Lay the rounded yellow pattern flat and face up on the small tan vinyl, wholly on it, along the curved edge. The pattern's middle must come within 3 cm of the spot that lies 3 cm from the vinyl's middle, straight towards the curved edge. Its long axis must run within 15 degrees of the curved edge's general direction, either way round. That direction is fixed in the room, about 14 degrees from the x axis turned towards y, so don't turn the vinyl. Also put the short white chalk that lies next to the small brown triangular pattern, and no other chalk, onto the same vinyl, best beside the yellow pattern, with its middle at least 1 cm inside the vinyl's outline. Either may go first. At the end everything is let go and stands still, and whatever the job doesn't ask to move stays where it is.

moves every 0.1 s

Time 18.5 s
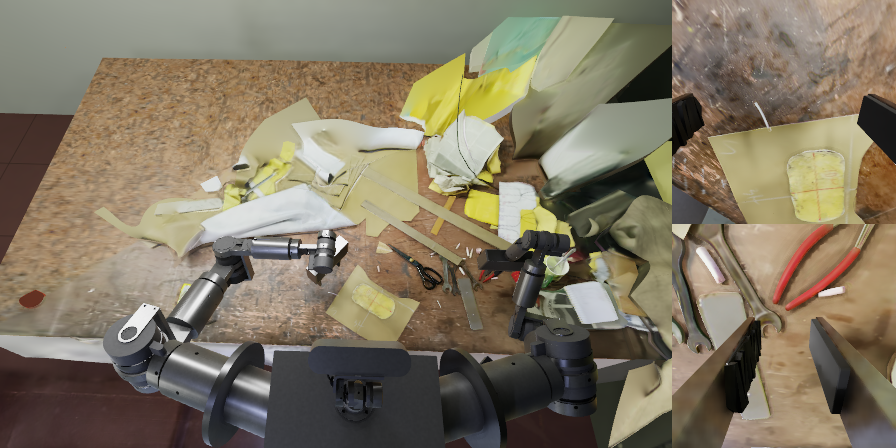C561 R648834380499600502600502496030e657818326 L496834380500600500567500574096e417771376

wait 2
R492503503e495500502
R468509510498499502500e482501507
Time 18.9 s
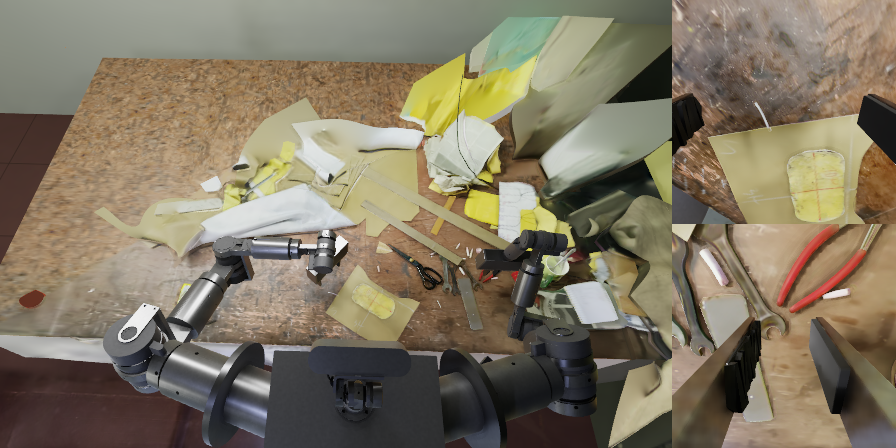C561 R645836382498600501600502496030e654818327 L496834380500600500567500574096e417771376

R438515518496497505500e464500514
R412518522496495505500e450497518
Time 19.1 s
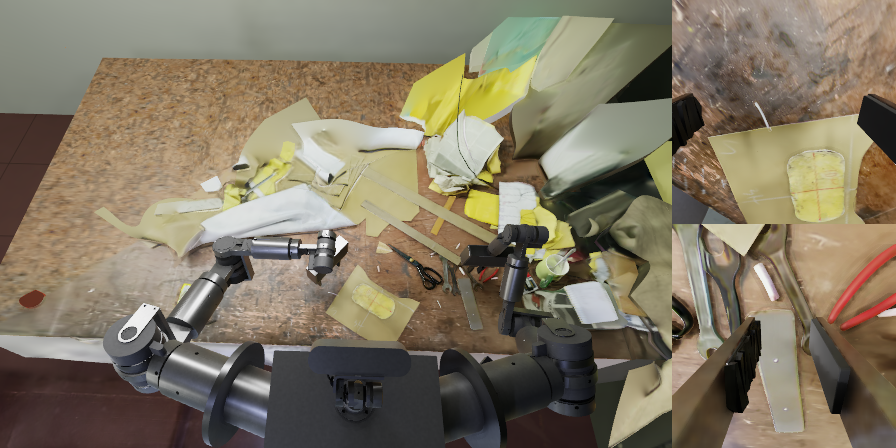C561 R629840387494600498600506498030e645817331 L496834380500600500567500574096e417771376

R391517521496494504500e440493520
R378514515497493502500e433487520
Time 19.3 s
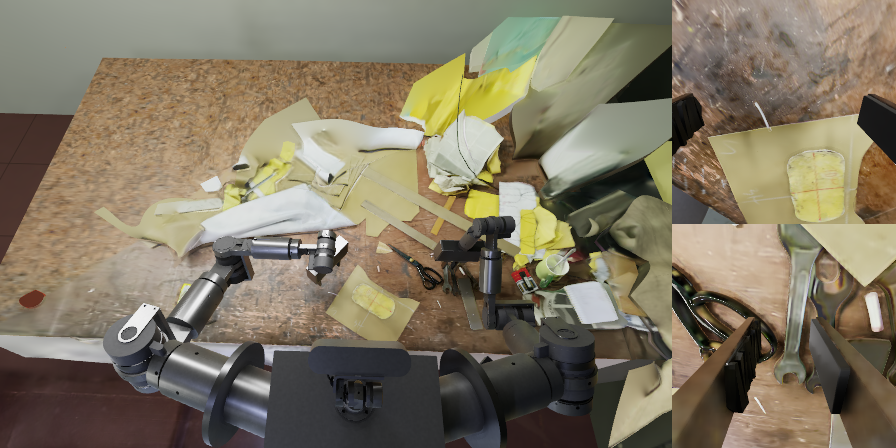C561 R611843391492600496600508501030e636816334 L496834380500600500567500574096e417771376

R376508508499493500500e431482518
R383503501501493498500e434477516
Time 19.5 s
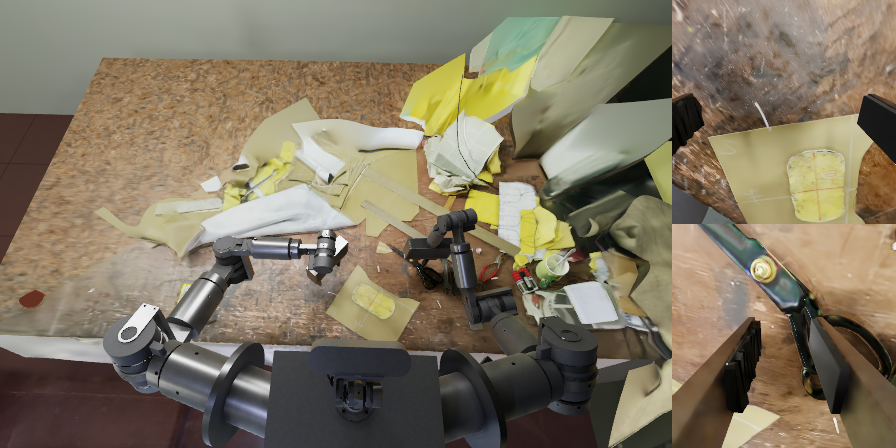C561 R584846394492600494600508506030e621813339 L496834380500600500567500574096e417771376

R398499496503494496500e441475512
R417497493504495495500e450475508
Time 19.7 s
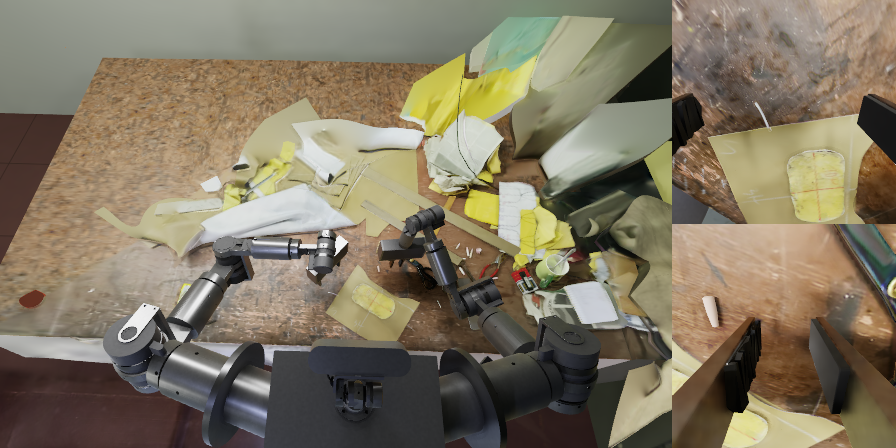C561 R557846394497600497599504511030e606806342 L496834380500600500567500574096e417771376

R440496494504497496500e463479505
R467497496503498497500e479487503
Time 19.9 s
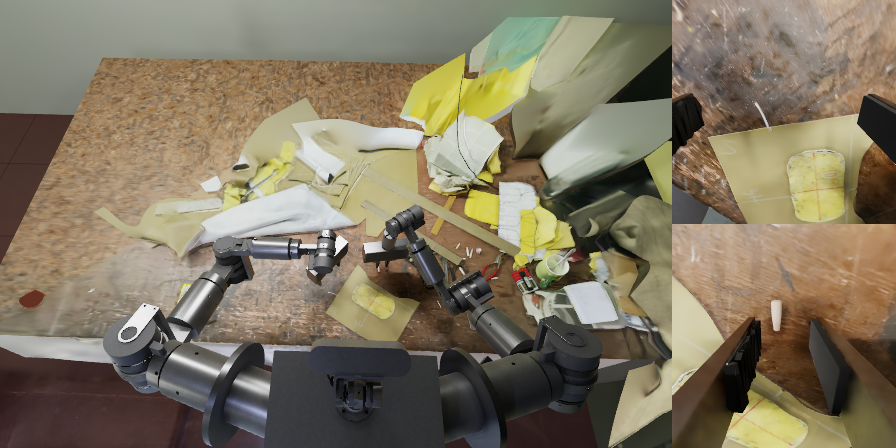C561 R547845394500600500599500513030e599802344 L496834380500600500567500574096e417771376

R488498498e492495501
R498500500
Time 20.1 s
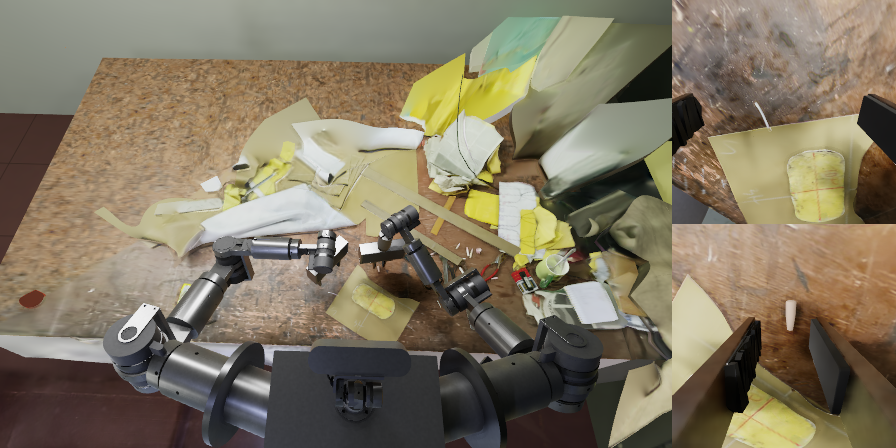C561 R545845394500600500599499513030e598802344 L496834380500600500567500574096e417771376

hold
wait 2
R501509501e502503498
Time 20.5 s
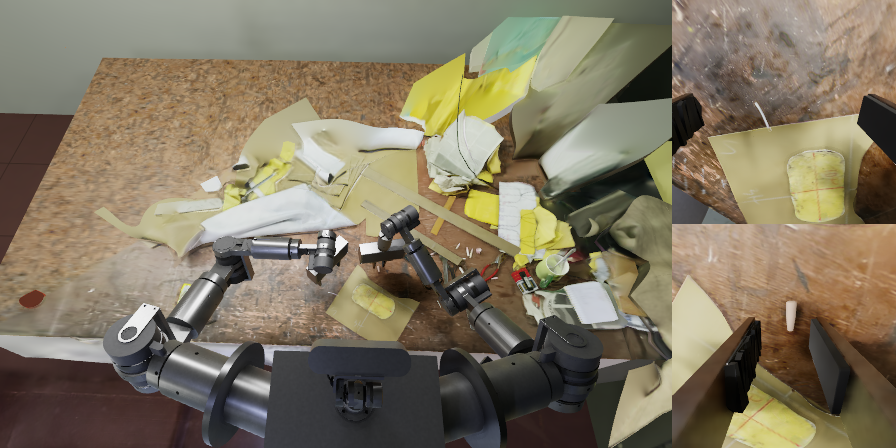C561 R545846394500600501599500513030e598802343 L496834380500600500567500574096e417771376

R503528502500501500500e506509493
R504531500e506510491
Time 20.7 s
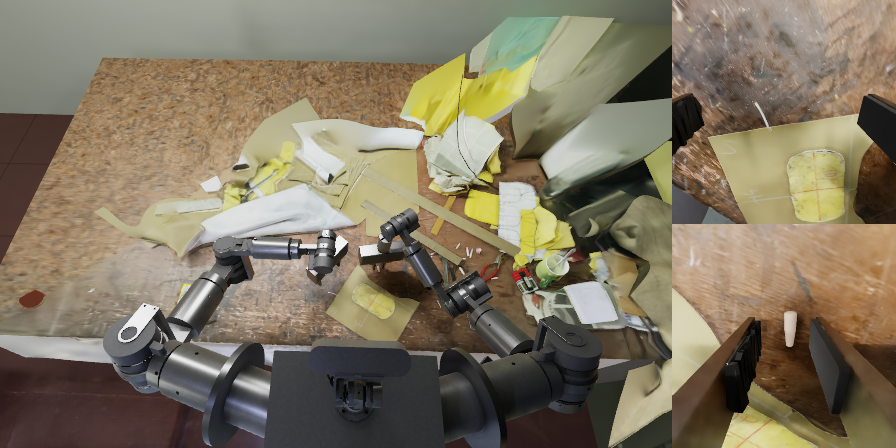C561 R545852394500600501599500513030e599804342 L496834380500600500567500574096e417771376

R503515499e503505496
R501503499
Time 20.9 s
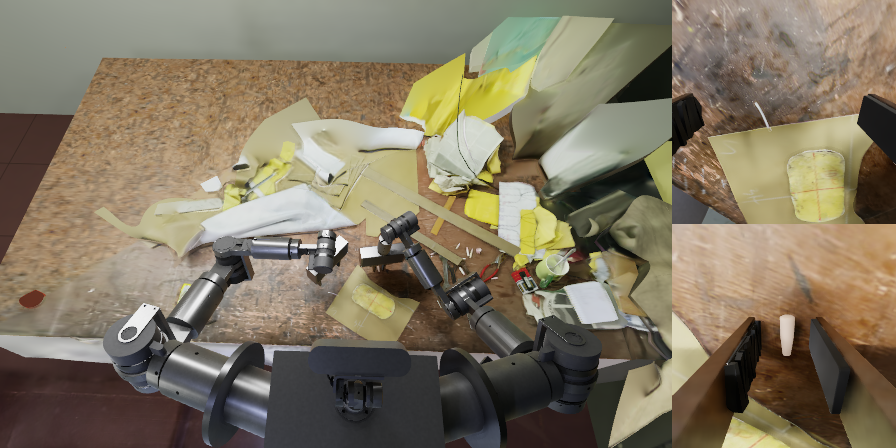C561 R546855394500600500599500512030e600805341 L496834380500600500567500574096e417771376

hold
hold
hold
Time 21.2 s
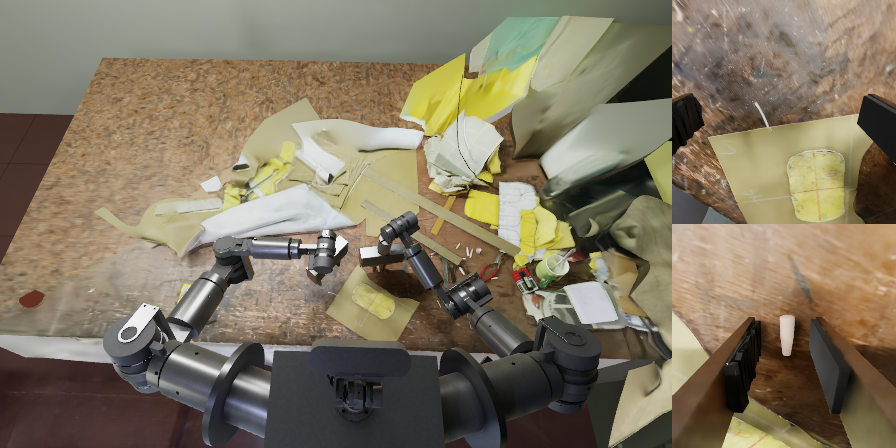C561 R546854394500600501599500512030e600805341 L496834380500600500567500574096e417771376

R500500500500500500471
R500500500500500500471
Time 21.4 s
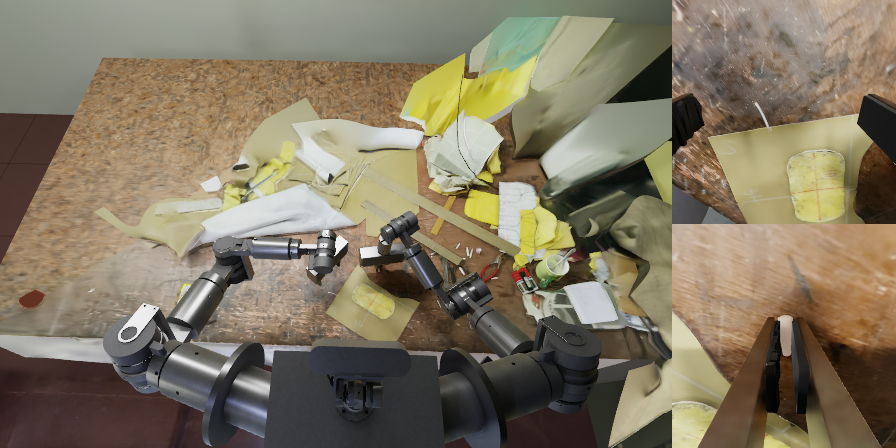C561 R546854394500600501599500512007e600805341 L496834380500600500567500574096e417771376

R500500500499500500494
R500500500500500500494
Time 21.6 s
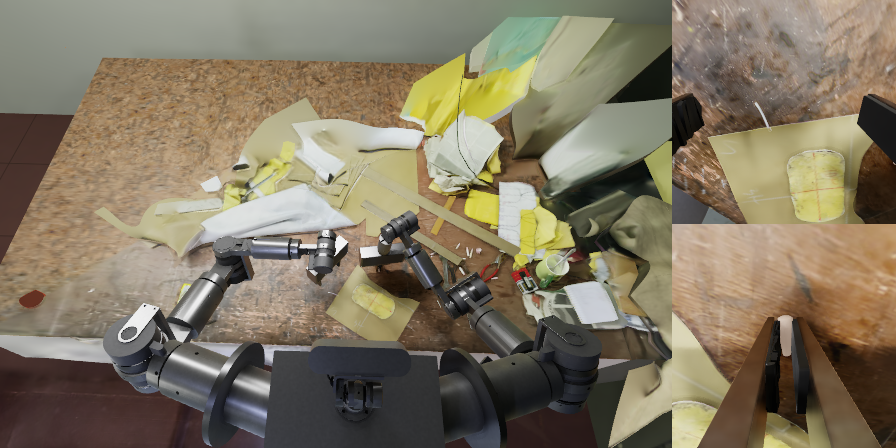C561 R546854394500600500599500512007e600804341 L496834380500600500567500574096e417771376

R500500500500500500494
R500494500
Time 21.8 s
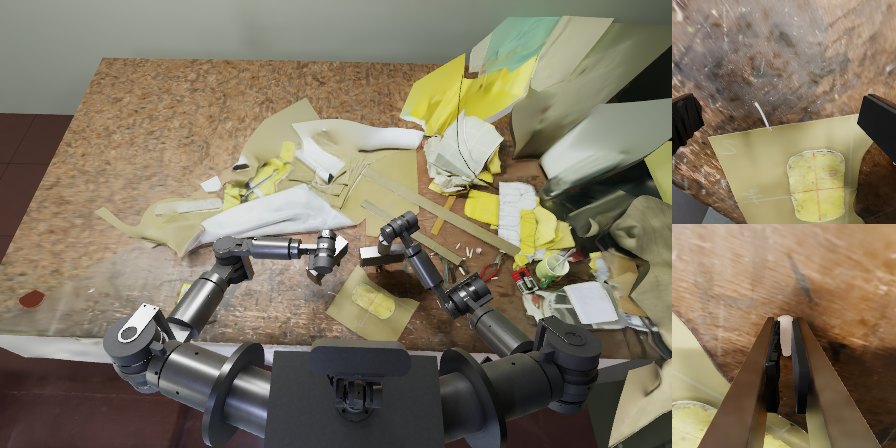C561 R546854394501600500599500512007e600804342 L496834380500600500567500574096e417771376

R500487501
R499486501
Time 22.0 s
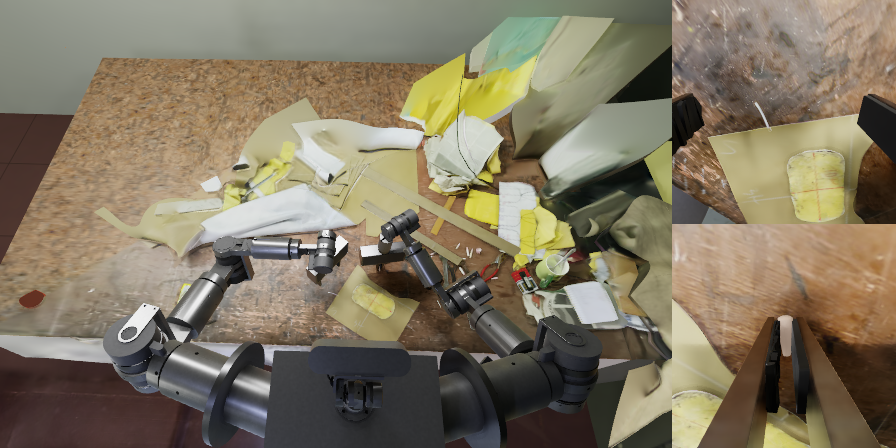C561 R546851394501600500599499513007e599803342 L496834380500600500567500574096e417771376

R499486500
R499486500
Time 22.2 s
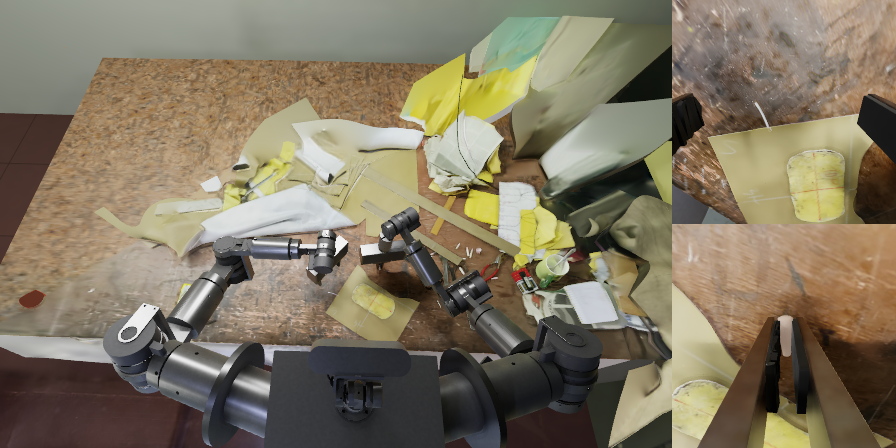C561 R546848394501600500599499513007e599803343 L496834380500600500567500574096e417771376

R499493501
R500498501
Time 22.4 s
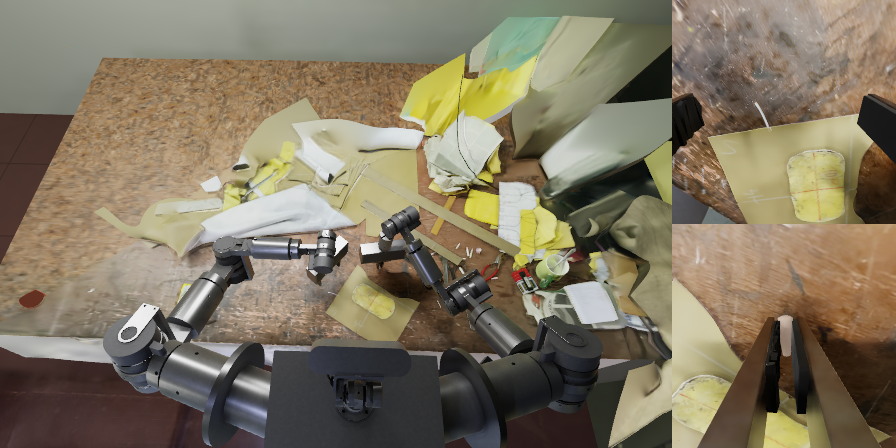C561 R546847394501600500599499513007e599802344 L496834380500600500567500574096e417771376

hold
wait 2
R498501493500499500494e501504496
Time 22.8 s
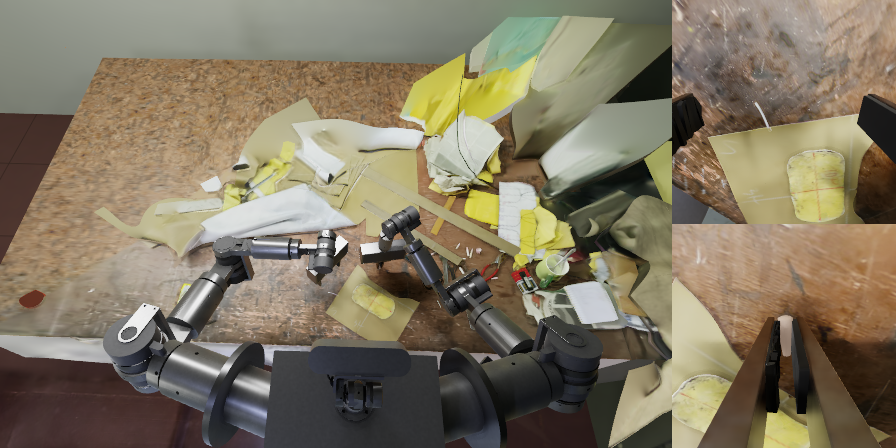C561 R546847394500600500599500513007e599803343 L496834380500600500567500574096e417771376

R494503474500495500494e500512486
R491505450501491499494e499520474
